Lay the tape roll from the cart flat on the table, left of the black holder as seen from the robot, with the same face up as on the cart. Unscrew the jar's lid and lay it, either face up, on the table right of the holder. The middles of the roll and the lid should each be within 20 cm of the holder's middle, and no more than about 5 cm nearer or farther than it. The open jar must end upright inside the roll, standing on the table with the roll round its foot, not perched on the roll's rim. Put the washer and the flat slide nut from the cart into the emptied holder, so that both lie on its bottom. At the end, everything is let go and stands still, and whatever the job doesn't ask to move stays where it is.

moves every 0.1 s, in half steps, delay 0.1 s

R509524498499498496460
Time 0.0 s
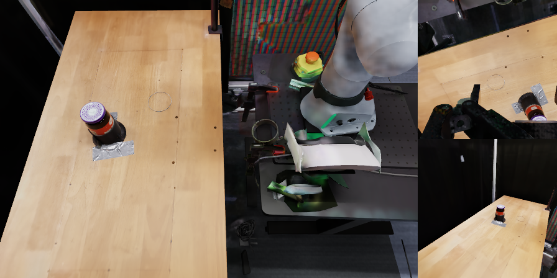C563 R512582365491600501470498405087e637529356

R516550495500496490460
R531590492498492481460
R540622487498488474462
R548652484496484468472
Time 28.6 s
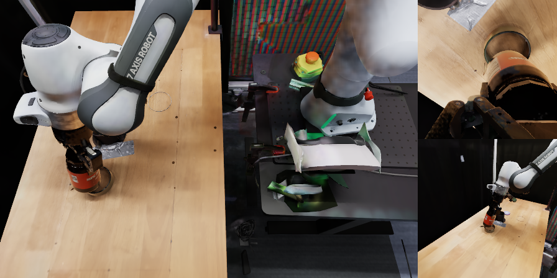C563 R422656310480595476577500436070e531538360

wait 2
R504508502
R505514504
R506518505
R508520507
R508520507
R508514511
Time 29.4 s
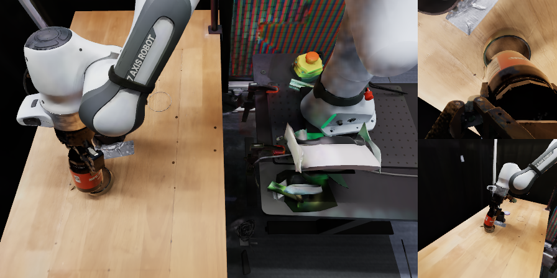C563 R422658310481595476577499436070e530539360

R511508514
R514504519501498502490
R517502520
R520500523
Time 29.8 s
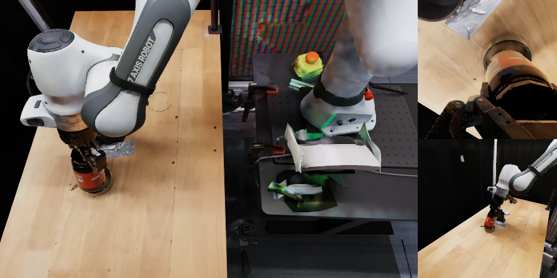C563 R423660311482596477576499435070e530540360

R521498522503498500490
R516500515508498497490
R512502509512496493490
R508504504517496490490
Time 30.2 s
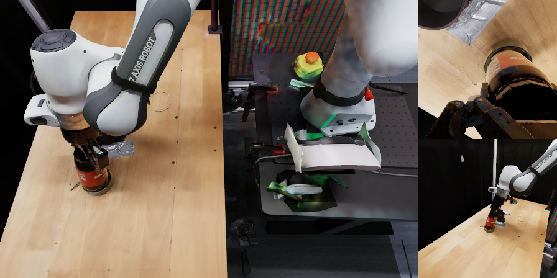C563 R424662313483596477576498435070e530540360

R502504499522496486490
R495504496522498489490
R489510496520498490490
R486518498517498490490
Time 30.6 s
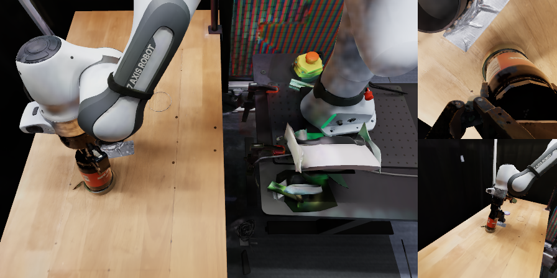C563 R425662312489598485577498436070e529540357

R486524501517498490490
R484526502517498490490
R482524503517498490490
R484524502517500490490
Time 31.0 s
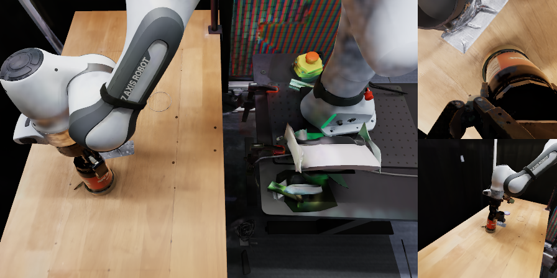C563 R425664310494599491577498436070e527544353

R483522500517500490490
R484522502517498492490
R485518504514498495490
R486512508510498497490
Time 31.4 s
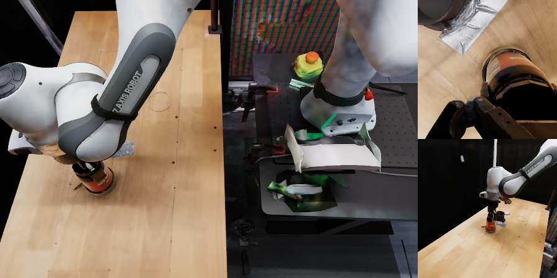C563 R424666309499600496577498436070e524548351

R491510512509498498490
R494510515509498498490
R496510515509498498490
R496510515507500500490
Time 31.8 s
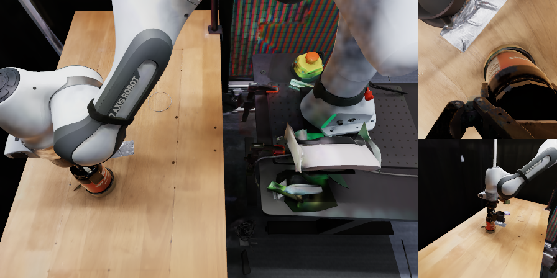C563 R423666309500600497577498436070e523549350

R497508512
R499508508
R502508506
R502506503
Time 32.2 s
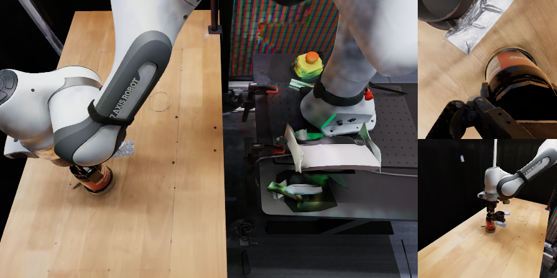C563 R422667310500600500577500436070e523550350

R502506503
R502508503502498499518
R502508503502498499518
R502482503500500497518
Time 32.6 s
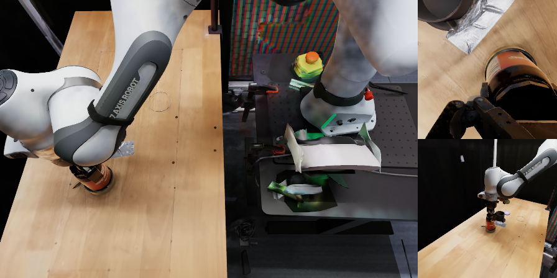C563 R422667310500600500577500436073e523550350

R502456499499500498511
R502410496
R505372494
R540362520495508494500
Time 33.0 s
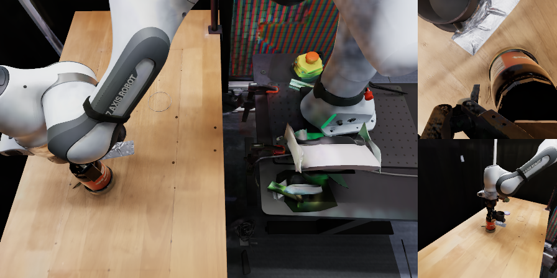C563 R421663311500600502577501436087e524549350

R575366544492516489500
R616416575490528483500
R646464601486536478500
R668500614488540474500
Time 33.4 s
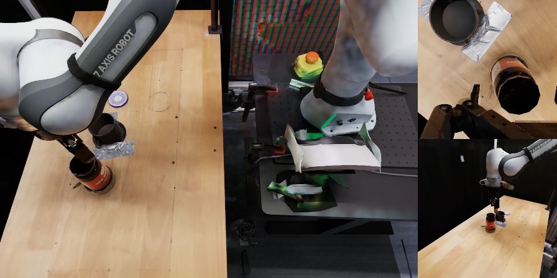C563 R426646318504600501571498430087e530540353

R676518618488542474500
R679518615491544474500
R677514612492544476500
R674508609495544476500
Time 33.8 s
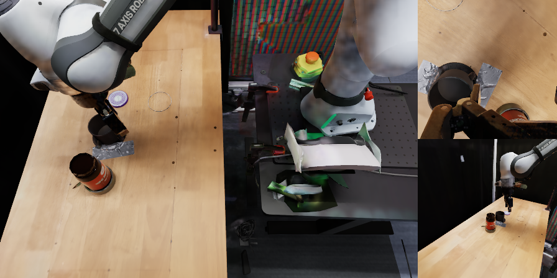C563 R446650338518598497555487417087e539531360

R672506606496544478500
R671506604496544478500
R668506601496544478500
R666506601498544477500
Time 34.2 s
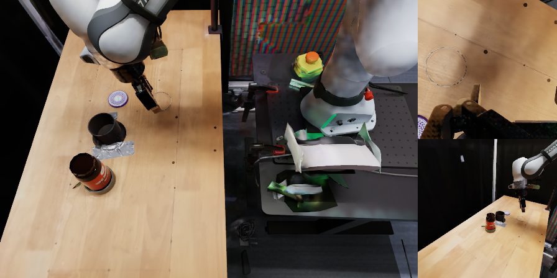C563 R467654357530595493534482408087e547525364

R663508600500542477500
R660508597500542477500
R656508595502542476500
R655510596505542476500
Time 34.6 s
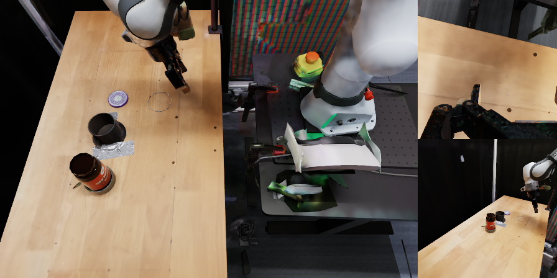C563 R488657375542590488512481403087e553522369

R653510600508540477500
R652510603509538476500
R651510601511536474500
R649518598511534474500
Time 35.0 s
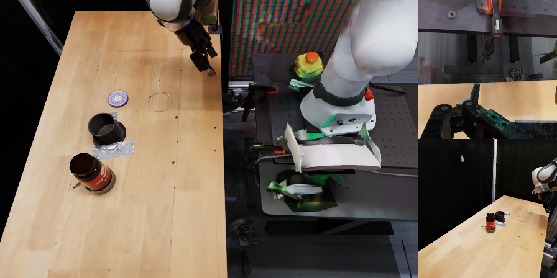C563 R509660393552584483490486402087e556521373

R645526593512534476500
R640552580510530477500
R635576566510528477500
R610594540508520484500
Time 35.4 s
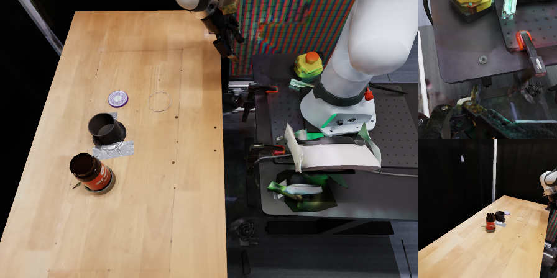C563 R531664410560577479473495404087e556522379

R586604518506514491500
R559594498502508496500
R540580487
R524552485
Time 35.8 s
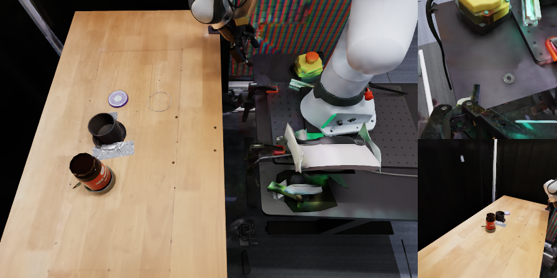C563 R544677415564573477466500406087e549528385

R513528488
R506510488502502506500
R502502489500502507500
R502500489500502507500
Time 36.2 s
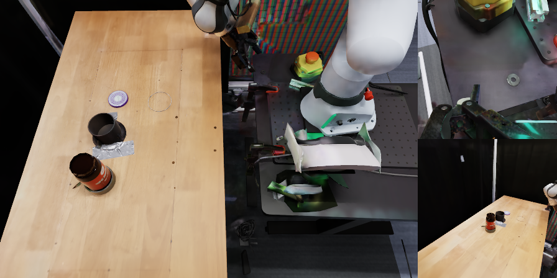C563 R546682415565572477466501406087e545531387

R503498488499502506500
R503496488
R500494490
R498494494
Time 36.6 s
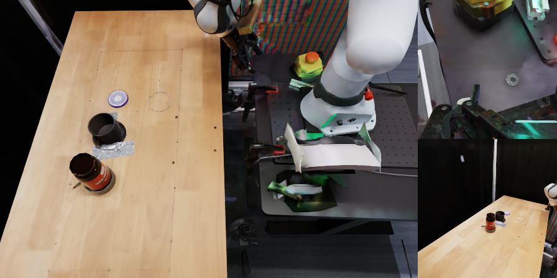C563 R546683414564573477466500406087e546530387

R498496497
hold
hold
hold
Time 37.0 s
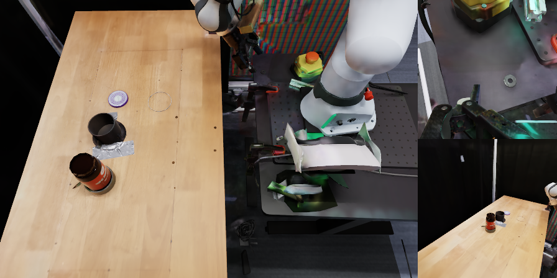C563 R546682413563574477465500406087e548529387

hold
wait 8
R510514497500500500460
R518520494500500500460
R522524493500500500460
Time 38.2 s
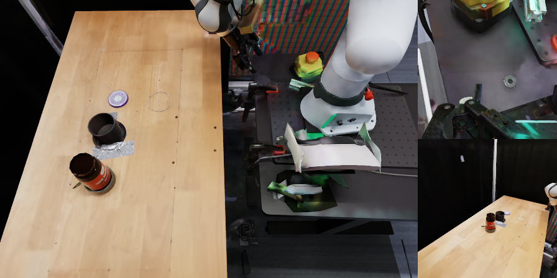C563 R546682413563574477465500406078e547529387

R525524494500500500460
R524520495500500500470
R522516496501500502480
R520512497501500502490
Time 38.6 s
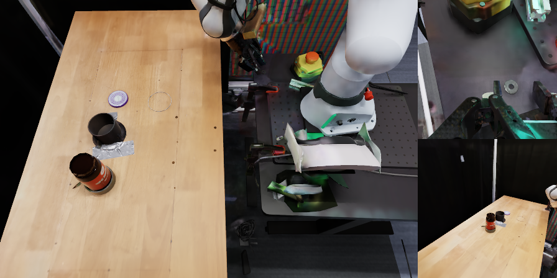C563 R549686412563574476465500406038e546531388

R519512498
R516512501
R512510503
R510508503
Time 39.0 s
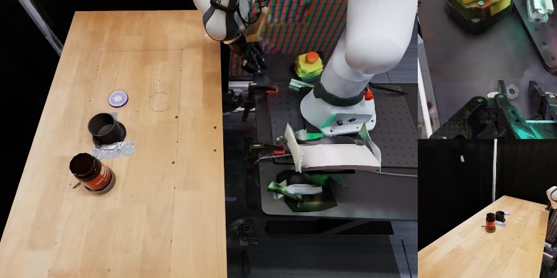C563 R551688411563574476465499406033e545531388

R506506505
R506504505
R506504505
R506504505
R506504505
R506504505
R506504505
R505504504
R505504504500498500466
R505504504500498500466
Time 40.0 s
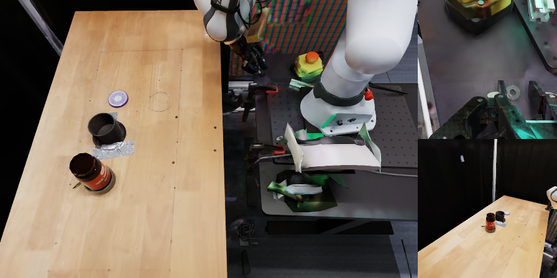C563 R552688411563574476465500406031e545532389

R504504502500498500470
R503504498500498500480
R502504496500498500482
R502504496500496500482
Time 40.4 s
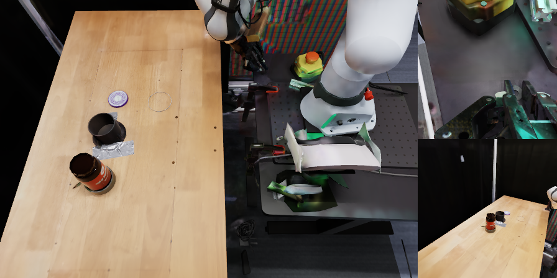C563 R552688412562574476464500407017e546531388

R502504496500496500482
R502504496
R502504496
R502504496
R502504496
R502504496
R502504496
R502504496
R502504496
R502504496
R502504496
R502504496
R502504496
R490482500
R478460504
R453422508500498500490
R430386510503500500490
R395356496508506504490
R368344481515512506490
R347360450522520509490
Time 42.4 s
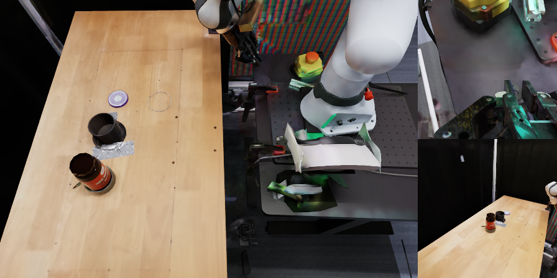C563 R543678414561576477463502407017e550527385

R337382423526528511490
R334410402528534514490
R337432393530538513490
R338444391528540514490
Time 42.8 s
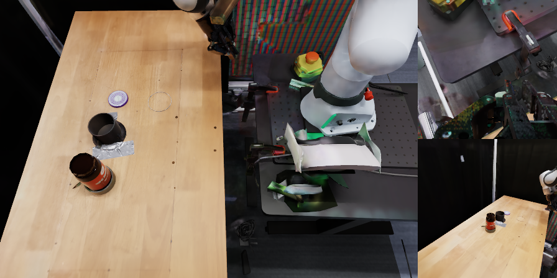C563 R519664406552583482450512414017e556522377

R337450393529542516490
R334452395528544517490
R334452395527544520490
R332454393524546519490
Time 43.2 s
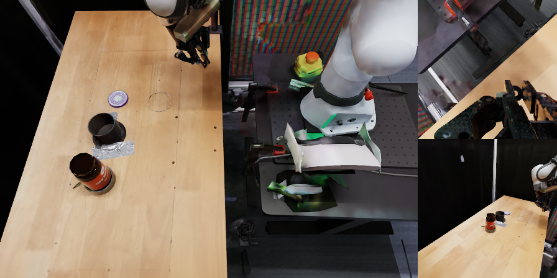C563 R496658392541590486432520430017e556521372

R331458395523546520490
R330462393520546520490
R328466391519546518490
R327470390516548518490
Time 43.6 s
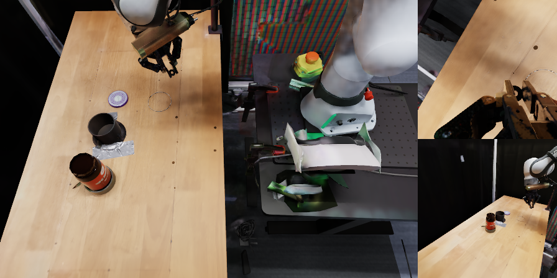C563 R472652378526596492415519450017e553522368

R326470391514548519490
R326472391513548520490
R326472391513548520490
R331500395512546519490
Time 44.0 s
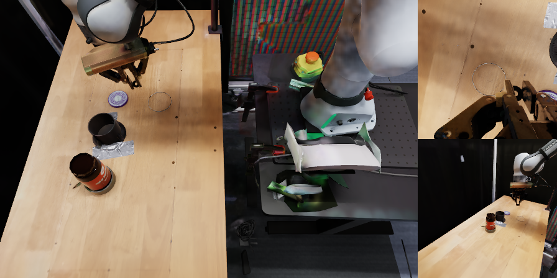C563 R447648364512599495404510475017e545527364

R334528399512544519490
R374586425510532513490
R409634448509520508490
R446646475507510502490
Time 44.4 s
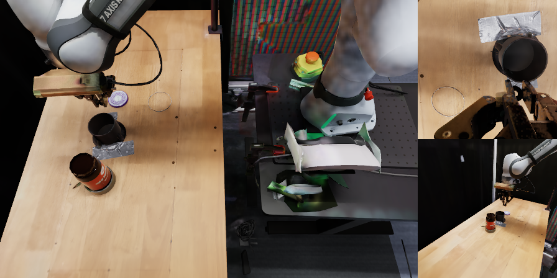C563 R427652351500600497400500497017e535535359

R469636488506504501490
R478598491
R483566490
R486528485
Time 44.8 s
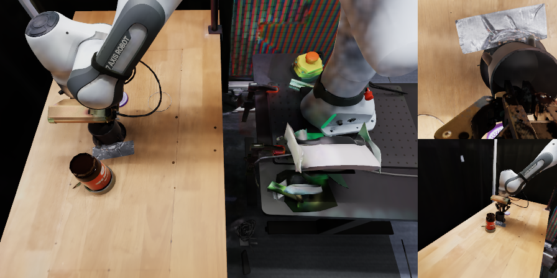C563 R424674351499600499400499501017e525546357

R488504484
R490492483
R492490483
R495492484
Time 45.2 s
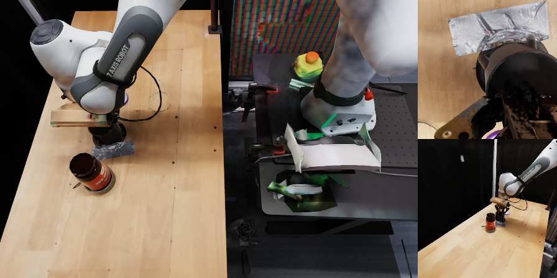C563 R422677350498600499400498501017e523548357

R498494487
R501498492504498495490
hold
hold
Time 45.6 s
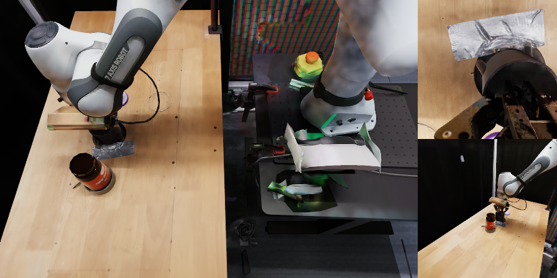C563 R422676348499600500400499500017e523548356

hold
hold
hold
hold
